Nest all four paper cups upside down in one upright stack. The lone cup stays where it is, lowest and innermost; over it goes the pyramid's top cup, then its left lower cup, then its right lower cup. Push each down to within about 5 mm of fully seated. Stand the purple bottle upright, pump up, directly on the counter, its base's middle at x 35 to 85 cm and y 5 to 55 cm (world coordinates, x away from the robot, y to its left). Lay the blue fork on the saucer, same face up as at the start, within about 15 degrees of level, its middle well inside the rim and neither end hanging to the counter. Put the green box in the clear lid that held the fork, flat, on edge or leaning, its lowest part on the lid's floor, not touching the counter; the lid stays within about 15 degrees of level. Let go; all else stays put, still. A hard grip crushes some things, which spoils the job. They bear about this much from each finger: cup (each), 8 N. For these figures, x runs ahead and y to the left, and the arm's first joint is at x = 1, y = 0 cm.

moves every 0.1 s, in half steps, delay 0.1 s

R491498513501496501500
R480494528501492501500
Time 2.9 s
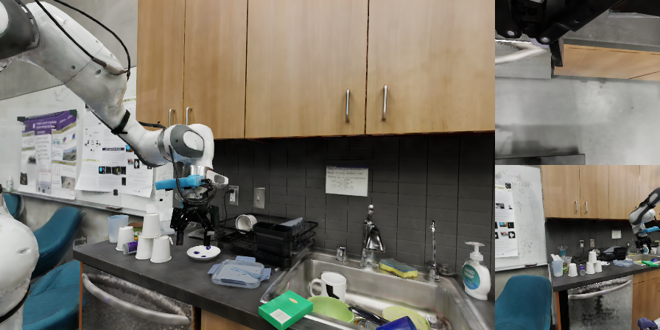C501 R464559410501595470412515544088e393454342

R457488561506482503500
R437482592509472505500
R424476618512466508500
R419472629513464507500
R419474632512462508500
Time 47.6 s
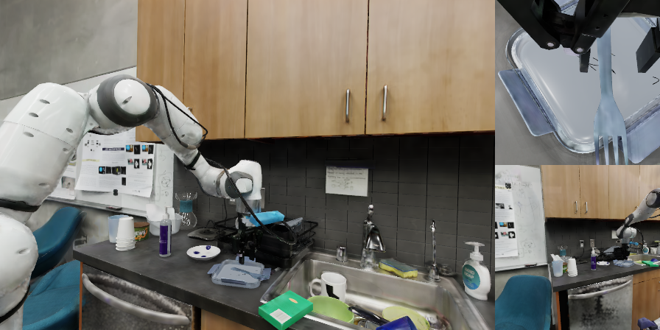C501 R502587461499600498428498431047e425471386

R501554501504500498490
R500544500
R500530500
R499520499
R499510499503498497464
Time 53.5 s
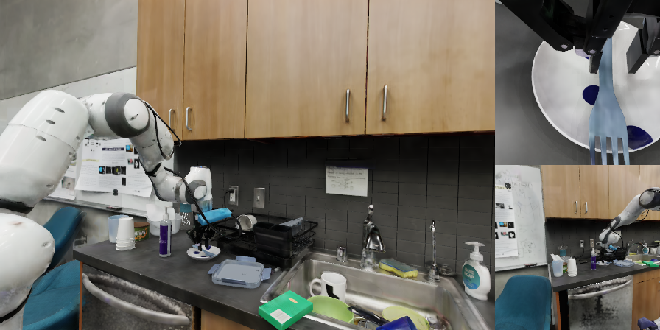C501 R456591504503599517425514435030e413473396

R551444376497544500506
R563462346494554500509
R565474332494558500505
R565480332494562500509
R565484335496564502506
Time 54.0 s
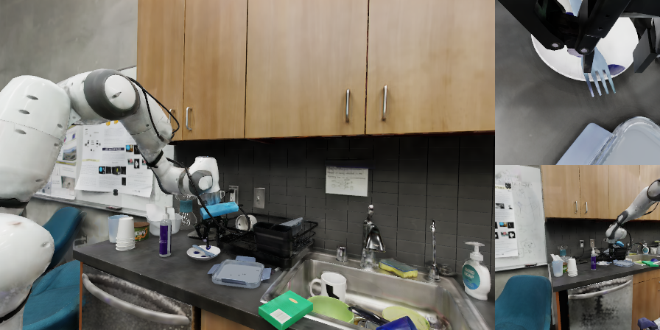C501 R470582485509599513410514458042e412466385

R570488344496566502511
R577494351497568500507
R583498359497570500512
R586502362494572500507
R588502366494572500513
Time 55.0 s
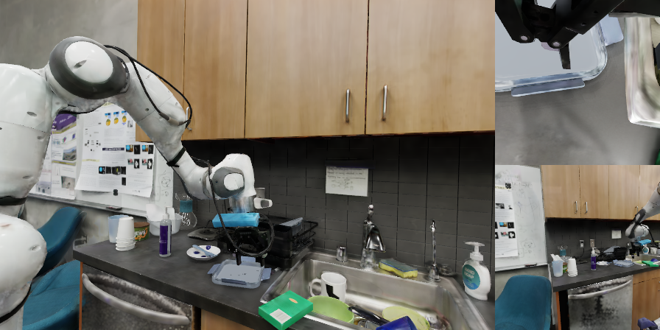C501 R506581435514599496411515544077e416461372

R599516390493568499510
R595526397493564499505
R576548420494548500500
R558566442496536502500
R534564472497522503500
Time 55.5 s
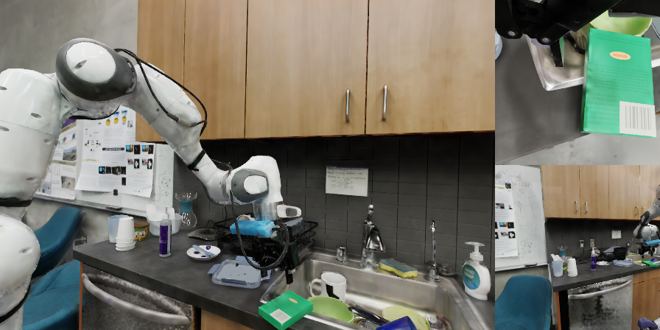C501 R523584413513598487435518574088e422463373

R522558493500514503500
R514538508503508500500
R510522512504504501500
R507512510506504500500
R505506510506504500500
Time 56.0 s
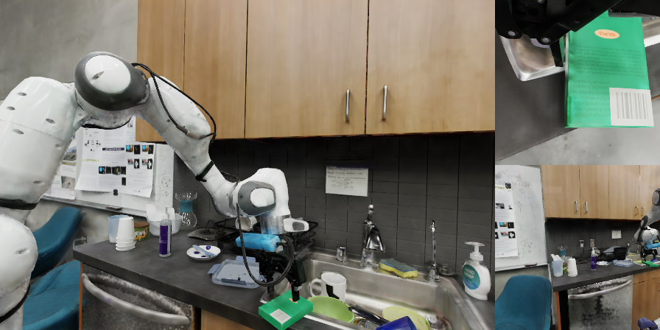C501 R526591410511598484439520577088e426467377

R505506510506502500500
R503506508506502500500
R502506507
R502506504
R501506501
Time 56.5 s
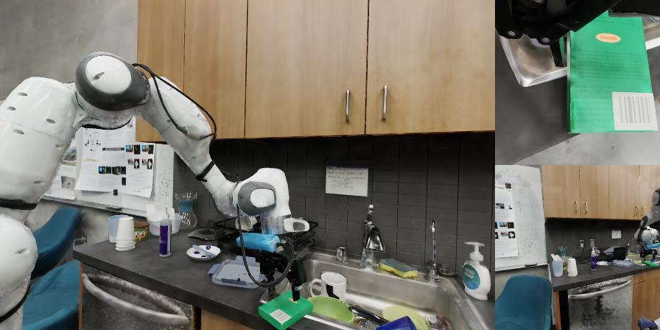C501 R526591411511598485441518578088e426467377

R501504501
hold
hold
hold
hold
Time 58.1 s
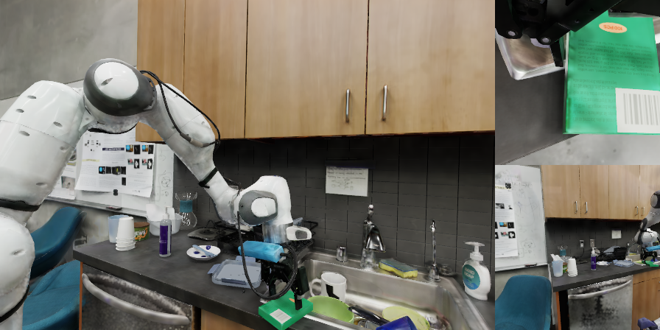C501 R528597410511598487438517576088e429469379

R507518493516498512500
R506520497520498516500
R503518500518500516500
R501516499515500514500
R497510500507500510500
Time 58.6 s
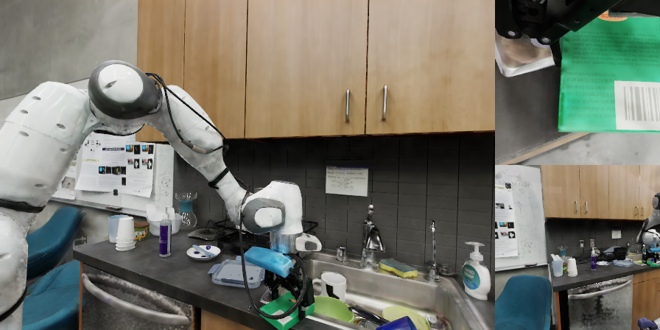C501 R529600409504600498437504577088e433471377

R494506503503500508500
R493502505500500506460
R493500505499500504460
R493500502499498504460
R491502498499500504460
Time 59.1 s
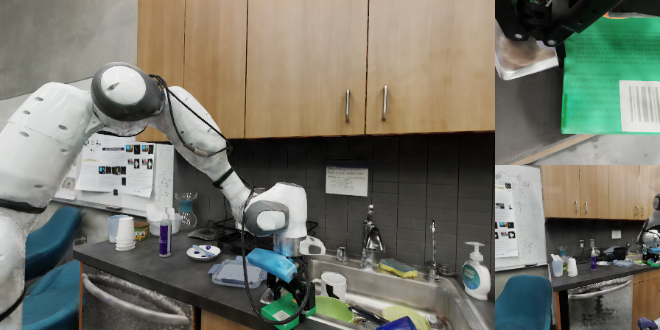C501 R530601409502600501437501577081e435472376

R493484499499500504460
R494468497497500503460
R494436503499498501490
R493404507
R473404535499486499490
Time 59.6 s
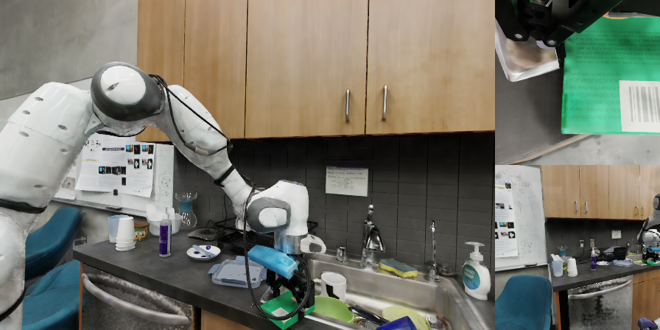C501 R529599410499600501436499577081e434471376

R451414559497476497490
R429444592497464497490
R411470614497456497490
R405488624496452496490
R405494621496450496490
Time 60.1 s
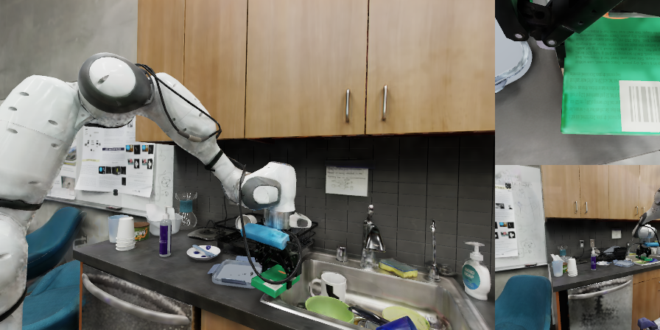C501 R521588426498600502424497565081e428467375

R407494619496448496490
R414494617497448494490
R421492618497450494490
R427492621495450493490
R445496599495458493490
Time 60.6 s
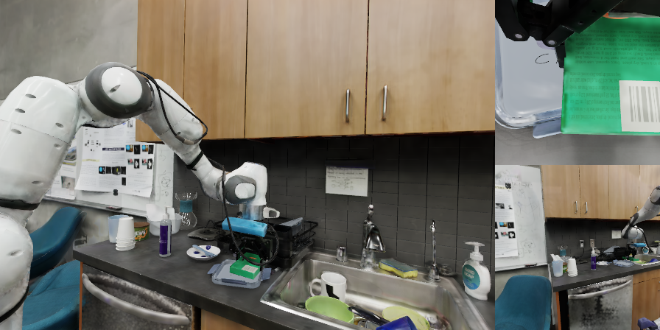C501 R502589451497600502407497538081e424468381

R462498577495466493490
R485500540495478493490
R503498514494488495490
R511496500494494495490
R513492495496496496490
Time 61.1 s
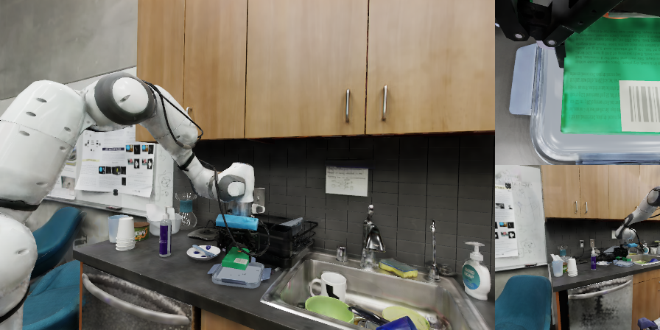C501 R494589464498600502403497522081e423470385

R511492494497498494490
R510492493497498494490
R510494493497498494490
R504494496
R500496497
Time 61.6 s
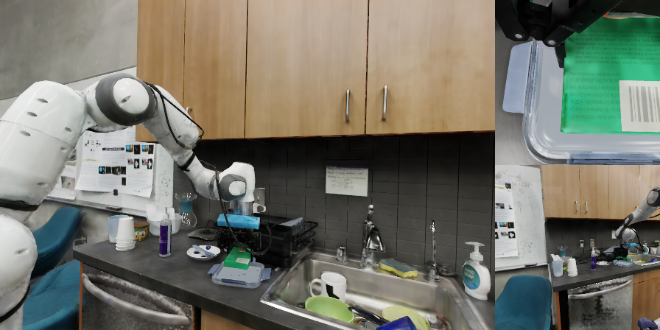C501 R496589464499600501402499520081e423470385

R497496500
R494496500
R494496500
R496496499
R497496497
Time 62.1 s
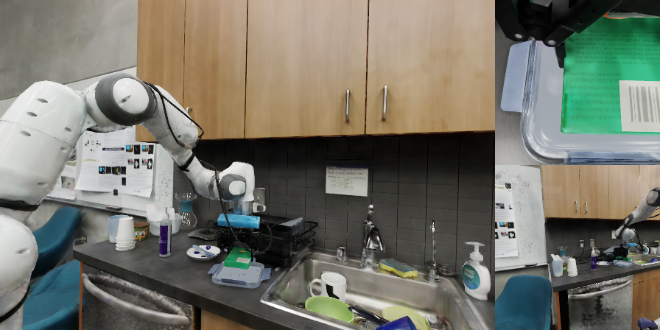C501 R496589464500600500402500520081e423470385

R497498497
R498500496
R497500497
R497502497
R497502497
R497510497
R499520499
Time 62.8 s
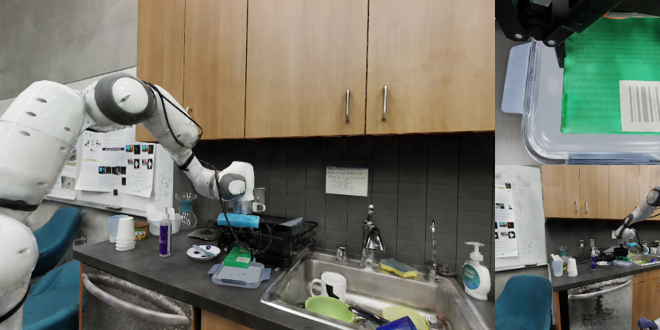C501 R496588464500600500402500521081e423470385

R499538501
R500556506500502500490
R505566510
R506570514
R508558515
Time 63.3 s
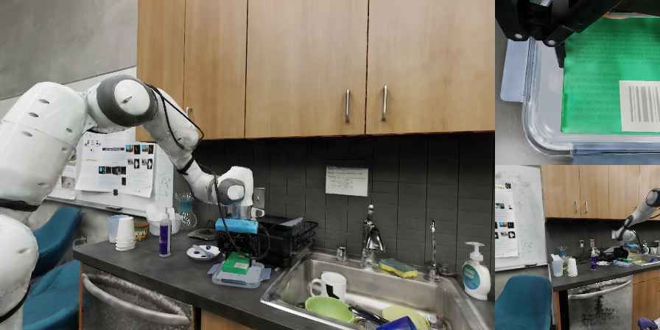C501 R494594462499600499402500521081e424471386

R508544518
R506528517503500500514
R506518517504500498507
R508512518506500500507
R508512518
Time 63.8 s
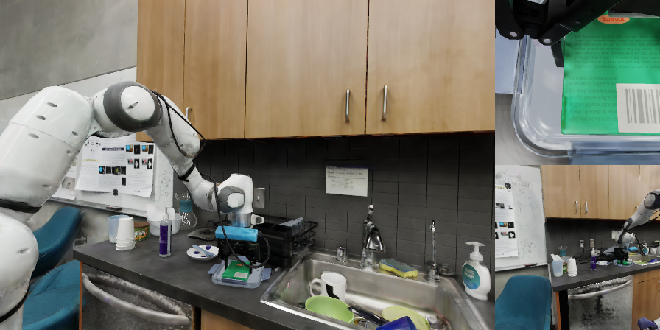C501 R494599462500600498402500521087e425473388

R505500515
R505488515
R503458514
R503430511
R497400500
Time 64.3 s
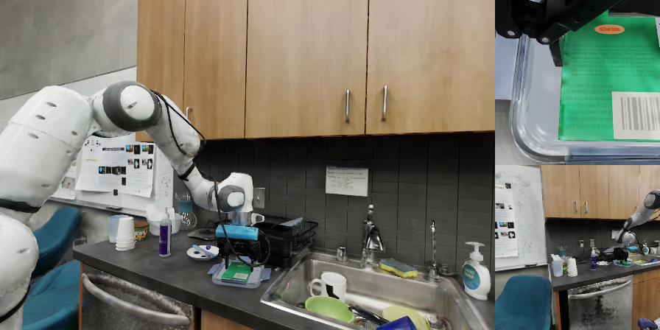C501 R495597463501600499402501521088e424472387

R490382488
R485376472
R483376460
R484402458
R484428458
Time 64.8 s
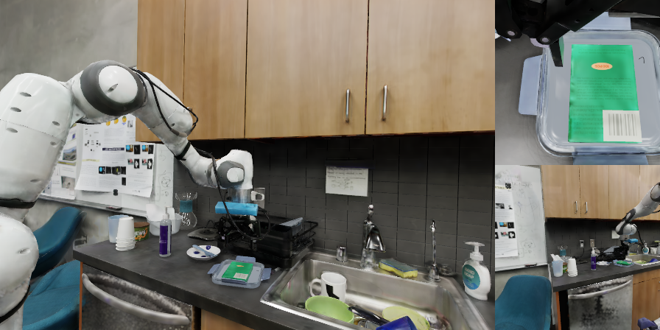C501 R494576462500600501402500521088e419465380

R487464469
R491488478
R495502485
R498508487
R500506492
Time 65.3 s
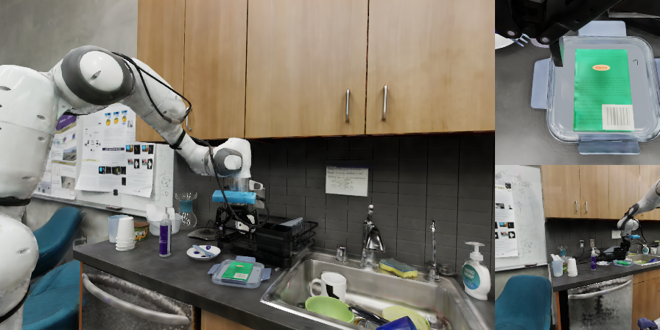C501 R492568458500600501402500521088e416462374

R501504493
R503502494
R501502496
hold
hold
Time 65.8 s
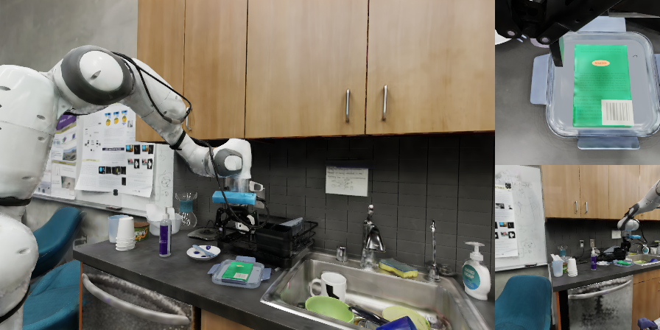C501 R492569457500600500402500521088e416462374

hold
hold
hold
hold
hold
hold
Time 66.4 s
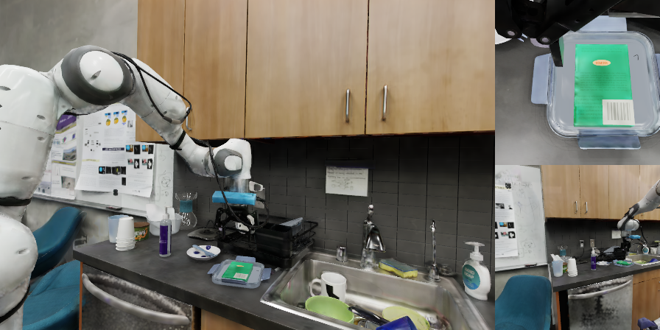C501 R492569457500600500402500521088e416462374

hold
hold
hold
hold
hold
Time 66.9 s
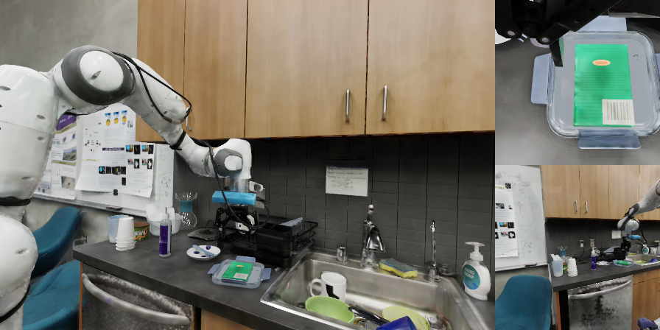C501 R492569457500600500402500521088e416462374

hold
hold
hold
hold
hold
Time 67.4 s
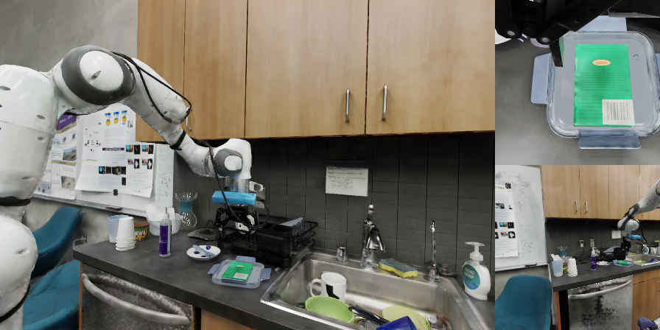C501 R492569457500600500402500521088e416462374

done
